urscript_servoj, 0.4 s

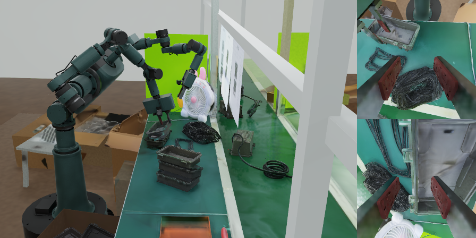R joints 84 120 113 78 -14 28 144, 358 -1 124, 29 10 -95, -95 12 -28, 38. L joints 123 -92 -2 43 57 108 117, 424 134 227, -41 -19 -89, -20 97 -11, 38. Camera 618 -1838 814, -10 93 -34, 99 10 0
servoj([1.4681, 2.0908, 1.9727, 1.3585, -0.2455, 0.4938, 2.5149]) # right
rq_move(143) # right
servoj([2.1421, -1.6136, -0.0429, 0.7472, 0.9946, 1.8766, 2.0450]) # left
rq_move(141) # left

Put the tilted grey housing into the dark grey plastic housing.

servoj([1.5539, 2.0234, 2.0601, 1.3690, -0.3047, 0.5906, 2.5433]) # right
rq_move(144) # right
servoj([2.1454, -1.6157, -0.0427, 0.7543, 0.9977, 1.8729, 2.0441]) # left
rq_move(144) # left
